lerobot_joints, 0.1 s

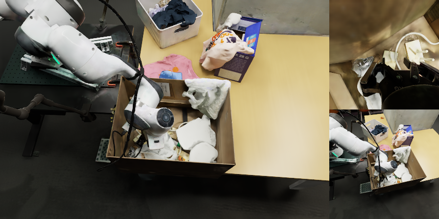R joints -51 62 19 -82 -28 120 8, 479 -374 36, -33 11 -94, 47 88 -7, 70. Camera 621 -731 1046, -5 46 -89, 99 10 0
{"j1.pos": -51.4, "j2.pos": 61.5, "j3.pos": 19.2, "j4.pos": -82.4, "j5.pos": -27.8, "j6.pos": 119.7, "j7.pos": 8.1, "grip.pos": 78}

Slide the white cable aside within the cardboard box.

{"j1.pos": -53.3, "j2.pos": 58.5, "j3.pos": 20.5, "j4.pos": -88.8, "j5.pos": -30.4, "j6.pos": 125.1, "j7.pos": 3.0, "grip.pos": 79}
